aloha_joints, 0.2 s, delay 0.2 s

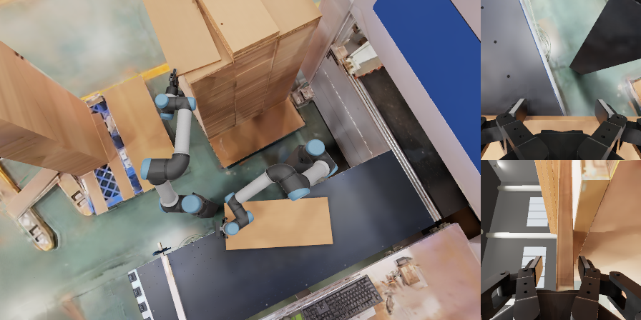R joints -154 -67 73 -6 97 -90, -767 -199 415, -84 54 1, 0 1 -100, 45. L joints -142 -40 71 -134 -97 29, 225 -339 17, -9 -24 -97, -93 37 0, 85. Camera 196 -194 1941, -18 8 -98, 42 91 0
[-2.482, -0.698, 1.244, -2.345, -1.699, 0.514, 1.00, -2.687, -1.172, 1.273, -0.109, 1.695, -1.573, 0.53]

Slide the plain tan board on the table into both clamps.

[-2.482, -0.701, 1.249, -2.348, -1.699, 0.514, 1.00, -2.687, -1.157, 1.254, -0.092, 1.695, -1.569, 0.06]
